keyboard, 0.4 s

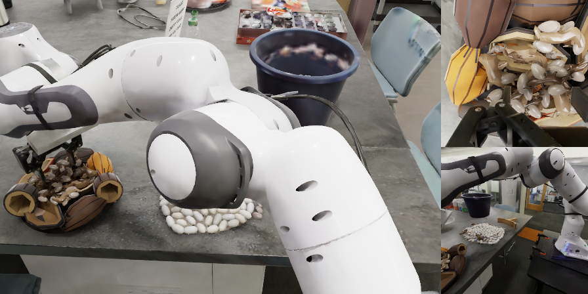R -368 632 654, -3 100 2, -69 0 -73, 72. Camera 717, 1 65 76, 100 -1 0

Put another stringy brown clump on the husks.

> s1
